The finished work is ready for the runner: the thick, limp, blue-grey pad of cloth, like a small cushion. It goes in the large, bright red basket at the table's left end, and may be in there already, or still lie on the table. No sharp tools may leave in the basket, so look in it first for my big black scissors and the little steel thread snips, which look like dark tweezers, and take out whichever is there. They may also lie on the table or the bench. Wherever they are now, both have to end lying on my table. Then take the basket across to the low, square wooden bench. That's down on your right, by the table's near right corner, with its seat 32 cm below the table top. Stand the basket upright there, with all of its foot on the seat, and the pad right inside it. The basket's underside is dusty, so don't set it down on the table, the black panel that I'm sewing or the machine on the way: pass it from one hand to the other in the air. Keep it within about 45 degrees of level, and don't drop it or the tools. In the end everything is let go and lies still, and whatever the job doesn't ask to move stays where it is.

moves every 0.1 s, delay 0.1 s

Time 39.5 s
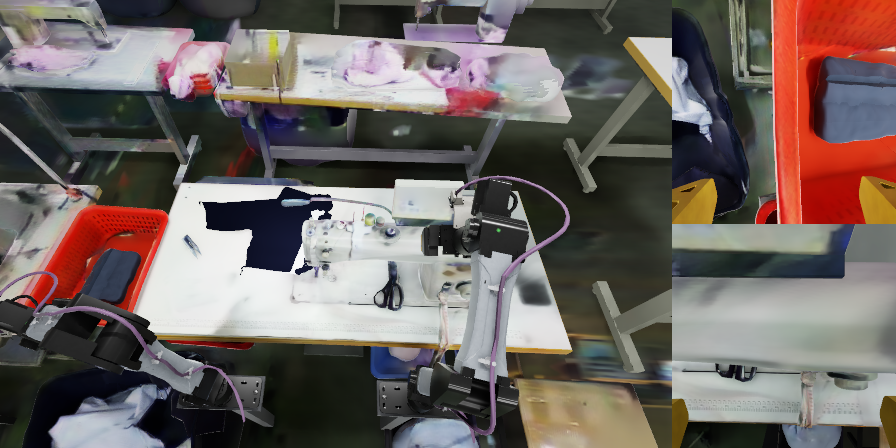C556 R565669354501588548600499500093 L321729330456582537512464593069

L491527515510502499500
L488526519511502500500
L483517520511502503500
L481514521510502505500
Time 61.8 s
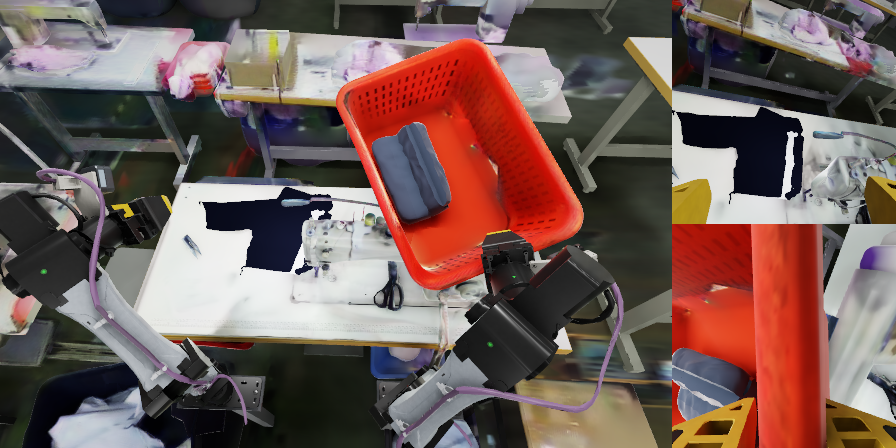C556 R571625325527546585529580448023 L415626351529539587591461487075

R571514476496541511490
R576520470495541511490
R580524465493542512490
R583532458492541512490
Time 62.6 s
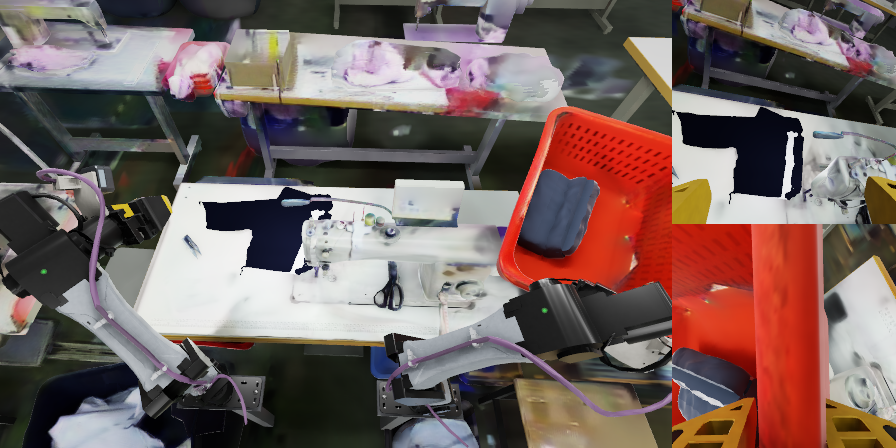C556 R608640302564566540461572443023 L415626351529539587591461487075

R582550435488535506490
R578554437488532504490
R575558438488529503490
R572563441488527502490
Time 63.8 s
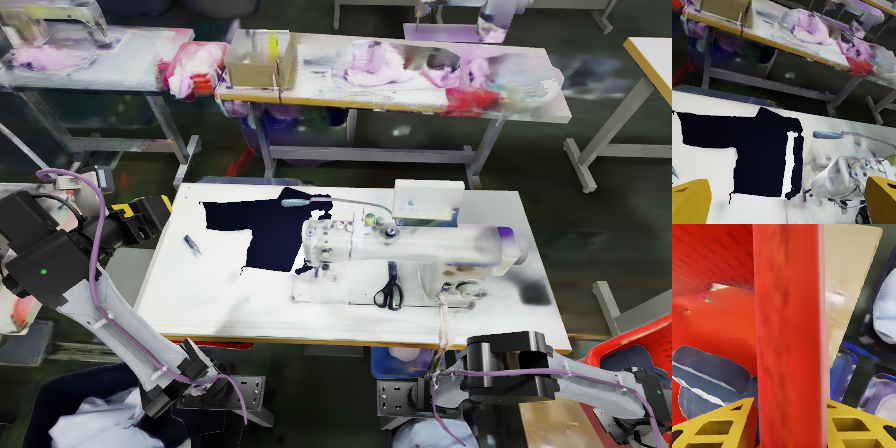C556 R652714263544589486411541479023 L415626351529539587591461487075

R536583470488519489490
R531584474488518487490
R528583477488518486490
R524583480488518484490
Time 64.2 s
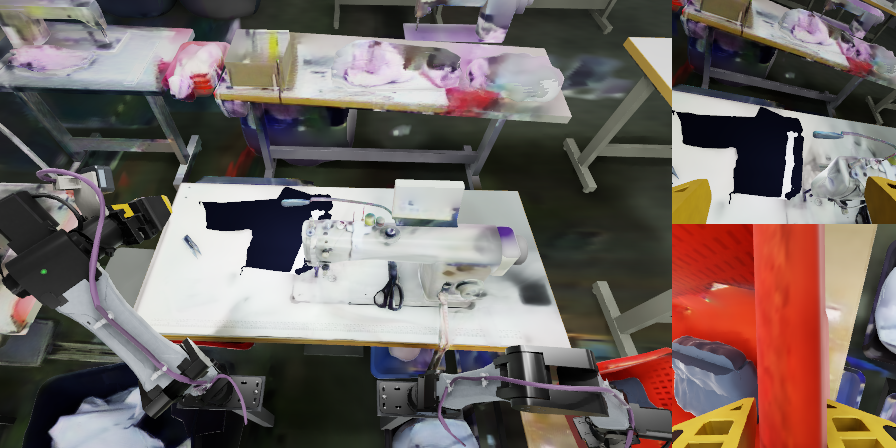C556 R657746259540589479409539490023 L415626351529539587591461487075

R522582483489517483490
R519573487489515482490
R516563489489514482490
R514547489489512482490
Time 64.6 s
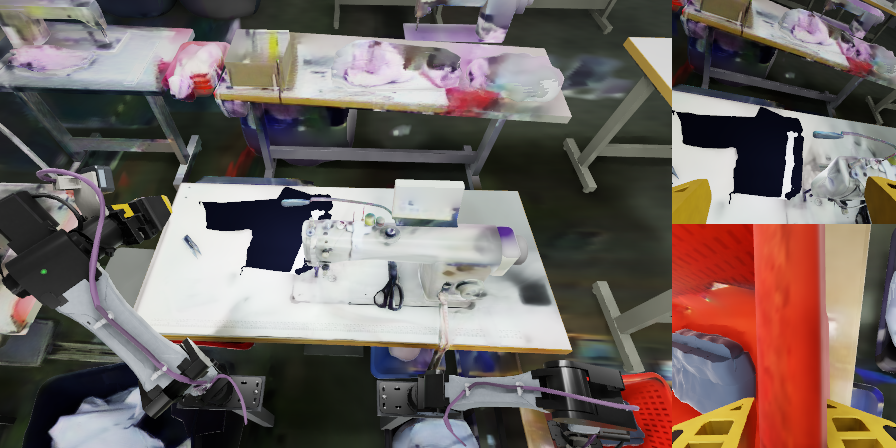C556 R658778259541588475409542500023 L415626351529539587591461487075

R514536488489511482490
R509527486489511486490
R504523485489510490490
R500513485489509494490
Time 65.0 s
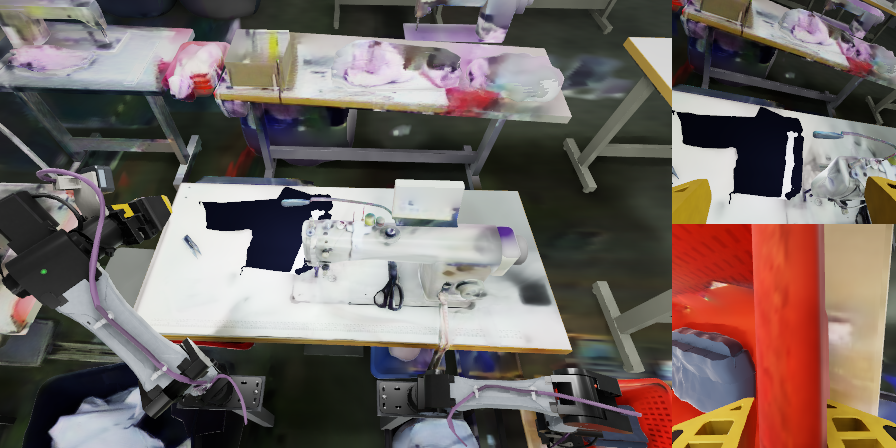C556 R662792260551582474416554505023 L415626351529539587591461487075

R496507485488508497490
R494503485488507499490
R494502485488507499490
R494502485488507499490
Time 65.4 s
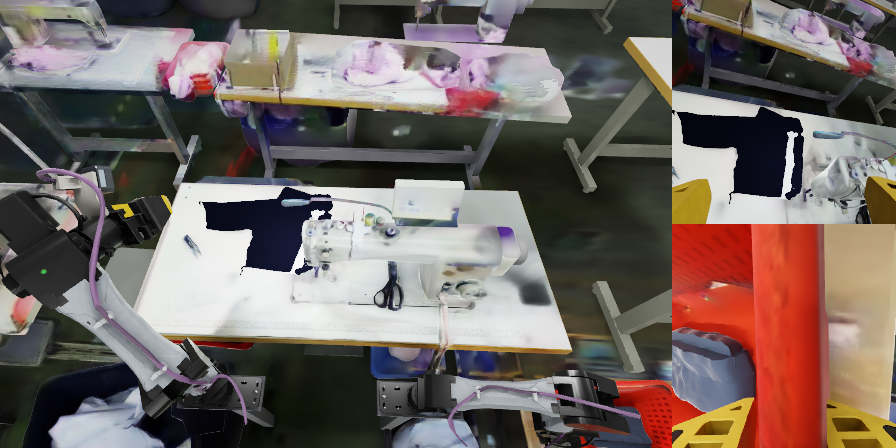C556 R663794260553581474417556506023 L415626351529539587591461487075

R494502485488507499490
R494501485488507499490
R494499484489507500490
R494498484491507500490
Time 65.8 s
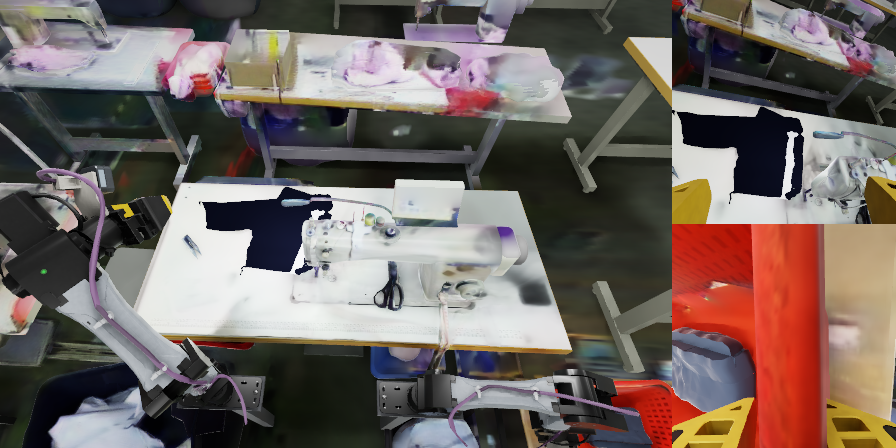C556 R663796260554579471418557505023 L415626351529539587591461487075

R495497484492507501490
R496497486493506500490
R497497490495504500490
R498498493497503500490
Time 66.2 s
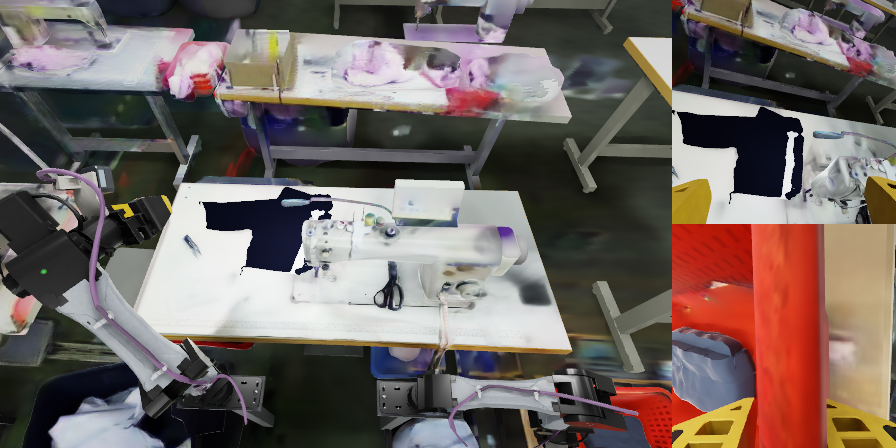C556 R661796257552578464418557505023 L415626351529539587591461487075

R500498497
R500498499
hold
hold
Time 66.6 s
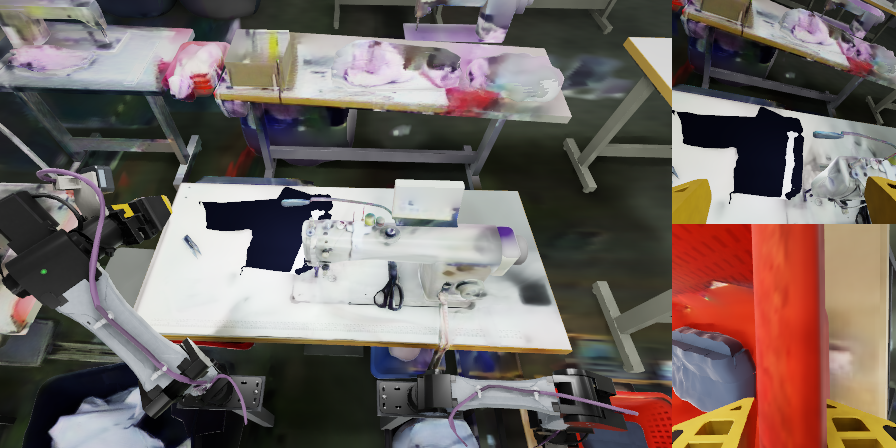C556 R661795256551577462418557505023 L415626351529539587591461487075

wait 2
R501504500
R501509500
R501513501
R502515501
R502515501
R501516500
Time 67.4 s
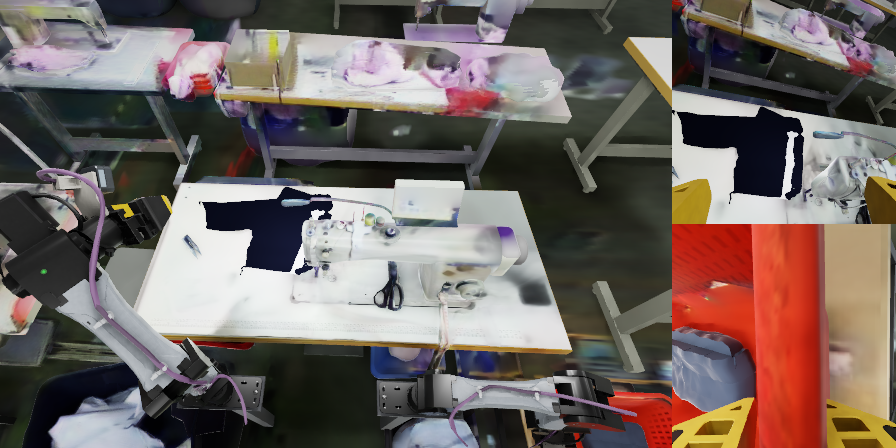C556 R661797256552576461419558506023 L415626351529539587591461487075

R499517501
R498518501500499503490
R497517501501499504490
R495515501501499504490
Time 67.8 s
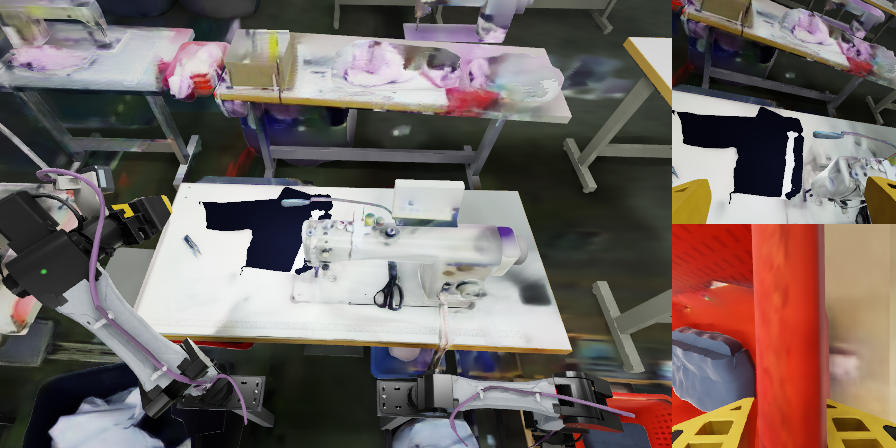C556 R663799256554575461421561506023 L415626351529539587591461487075

R494513502501498505490
R494513503501498505490
R494513503501498505490
R494513503501498505490
R494513503501498505490
R493512504501498505490
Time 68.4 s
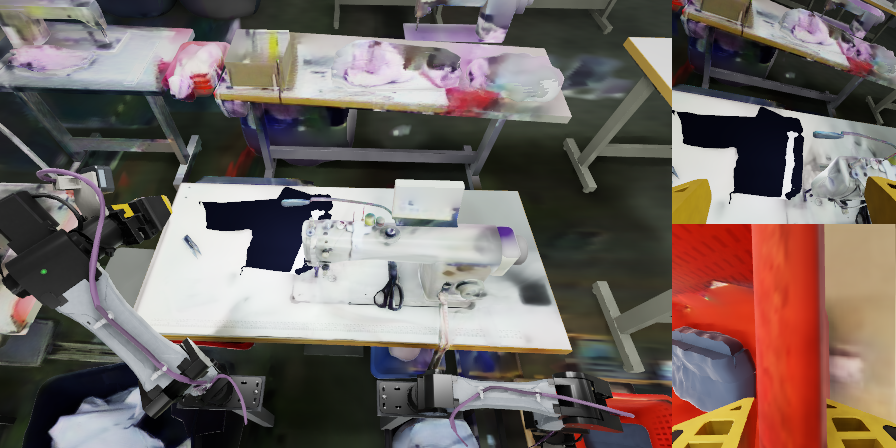C556 R663800256554574461421561505023 L415626351529539587591461487075

R491512504501498506490
R490512504502498506490
R490511503502498506490
R489511504501499506490
R489511504501499506490
R489511504501499506540
R489511502501499506540
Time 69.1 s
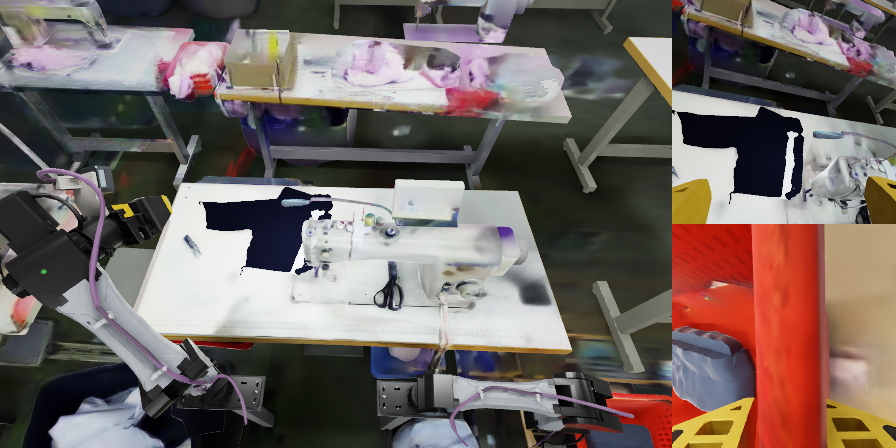C556 R664800255555574460421562505027 L415626351529539587591461487075

R488511502501499506540
R486509501500499506524
R487507500500499506519
R487507500499499506508
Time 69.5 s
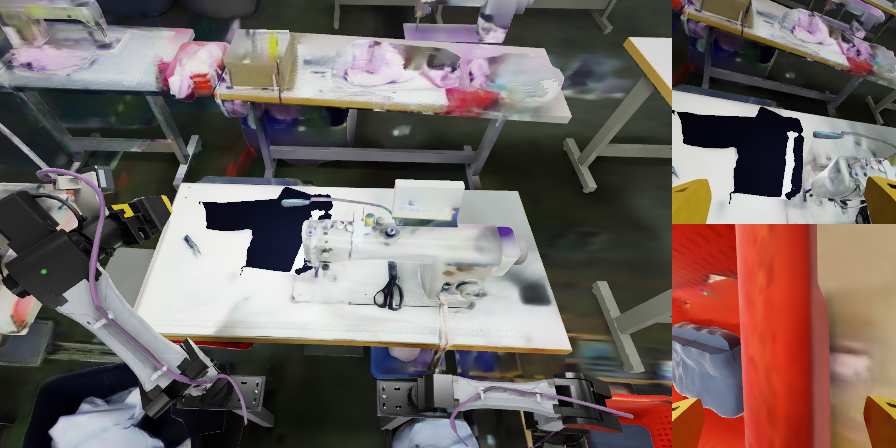C556 R665801256556574462422562506080 L415626351529539587591461487075

R488507500499499506500
R490505500499499505500
R494503499499500503500
R497501500
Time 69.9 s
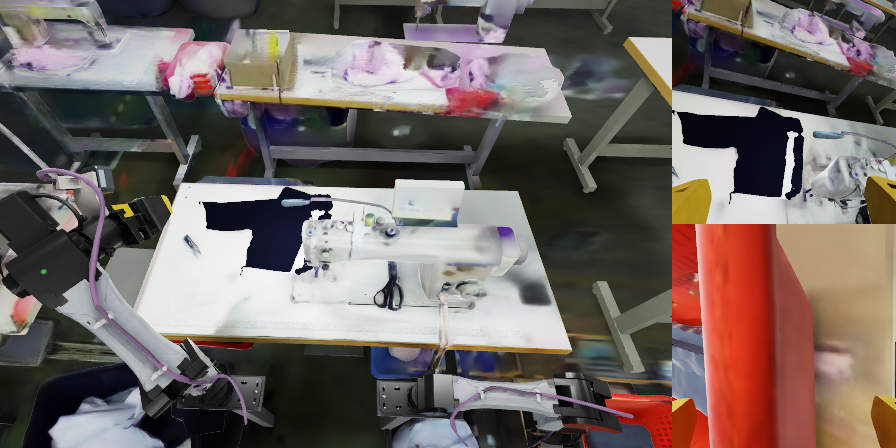C556 R662802257553576463419559506084 L415626351529539587591461487075

hold
R500498499
R500498498
R499493499
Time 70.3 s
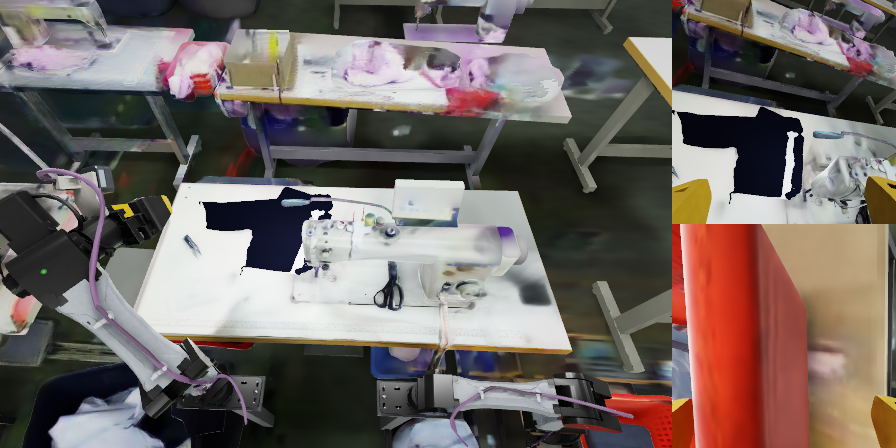C556 R661803257552577463418558506084 L415626351529539587591461487075

R499488500
R498477502
R501464503
R504448505499500496500
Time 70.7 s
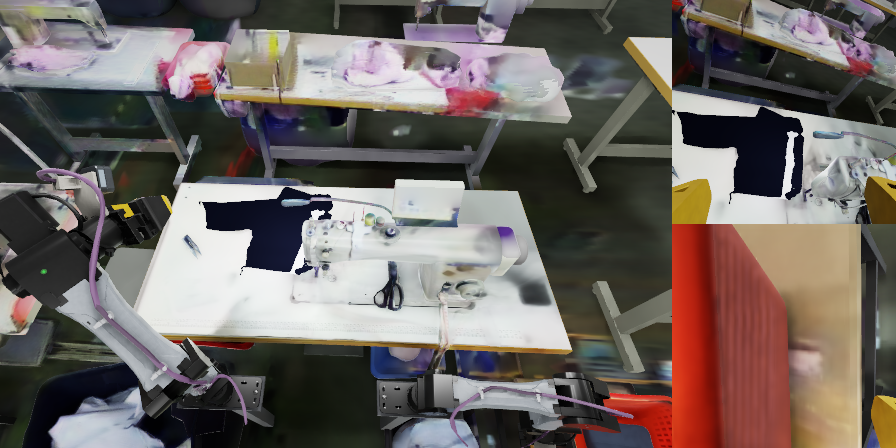C556 R657803257549579463416554506084 L415626352529539587591461487075

R505439507499500495500
R505435508499501494500
R503436509499501495500
R499438508499502496500
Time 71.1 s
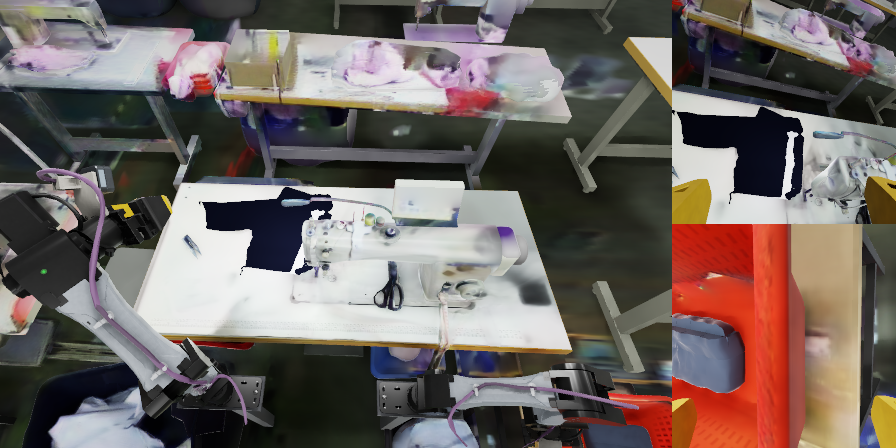C556 R654789259550579464416555504084 L415626352529539587591461487075

R496440508499503496500
R498457505500503497500
R501473502500503497500
R502487500500503498500
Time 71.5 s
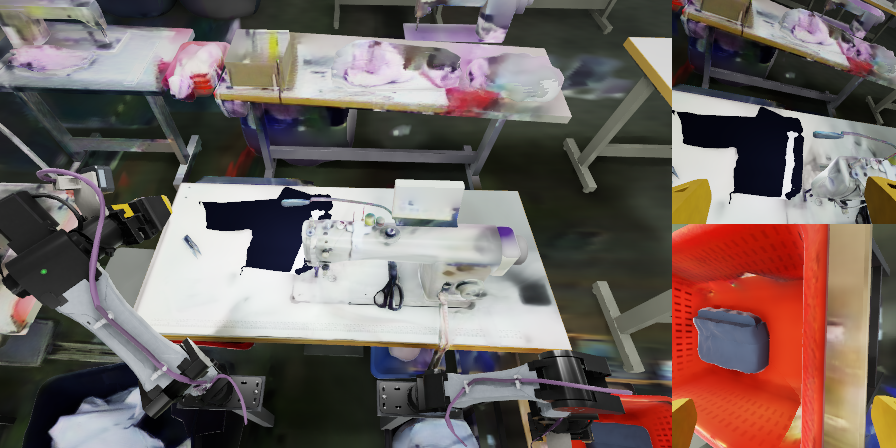C556 R653774262551578464417556503084 L415626352529539587591461487075

R502490500500504498500
R504489500500503497500
R506488500500503496500
R507487500500502495500
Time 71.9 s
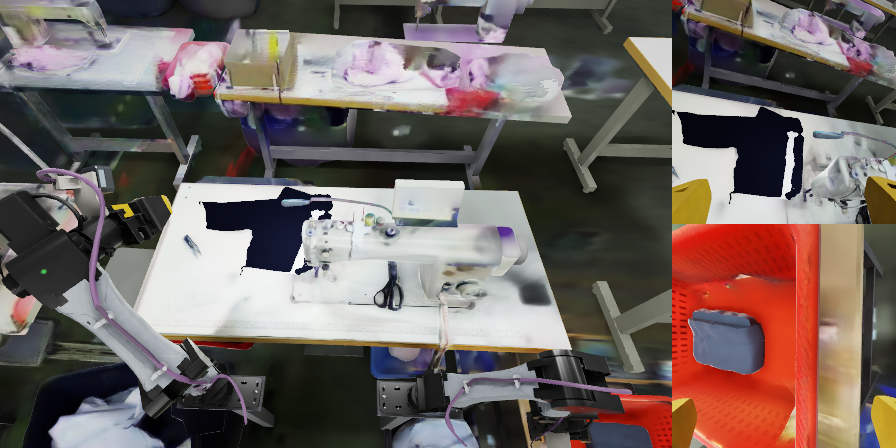C556 R652774262549579463416554504084 L415626352529539587591461487075

R507489500500502496500
R505492500500501497500
R503497500
hold
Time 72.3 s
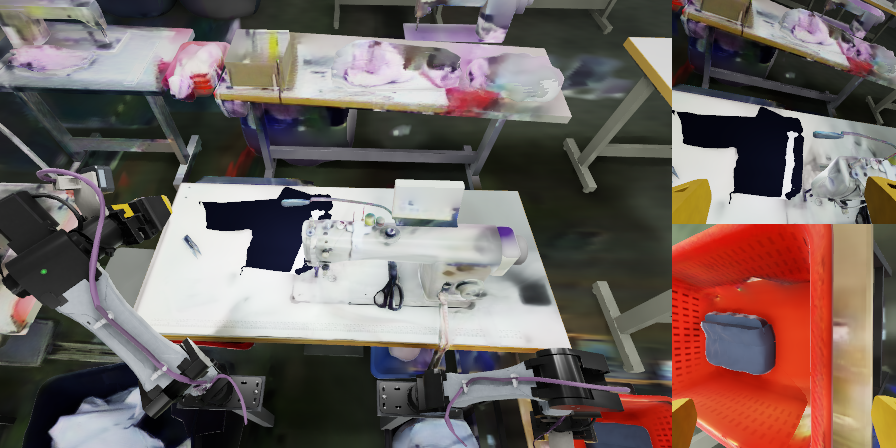C556 R653772262551577462418557505084 L415626352529539587591461487075

hold
hold
hold
hold
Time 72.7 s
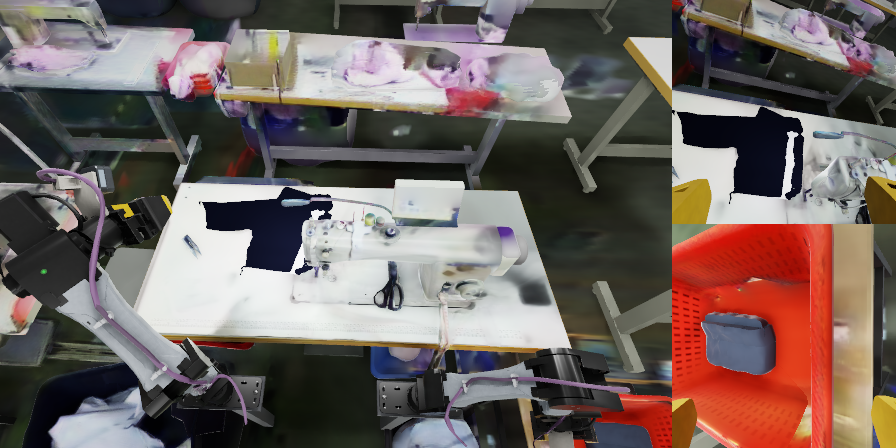C556 R653772262551577462418557505084 L415626352529539587591461487075

hold
hold
hold
hold
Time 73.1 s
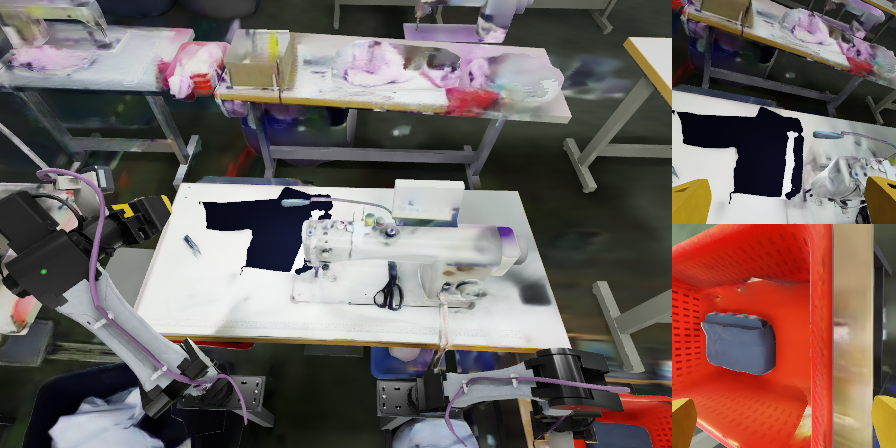C556 R653772262551577462418557505084 L415626352529539587591461487075

hold
hold
hold
hold
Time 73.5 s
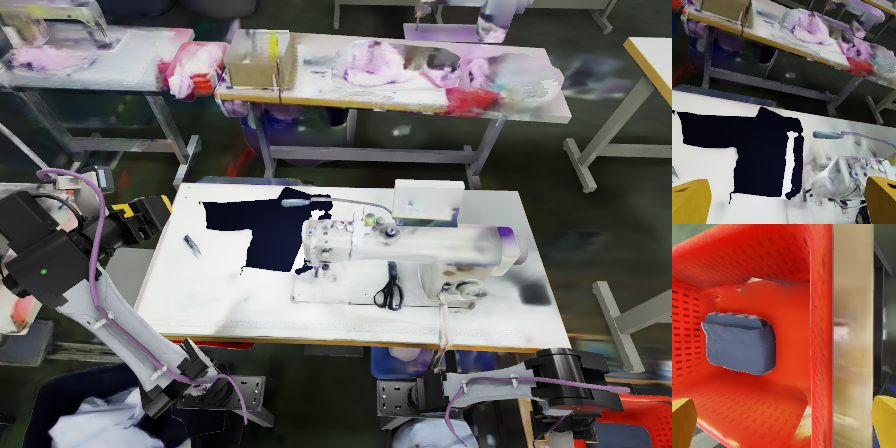C556 R653772262551577462418557505084 L415626352529539587591461487075

done
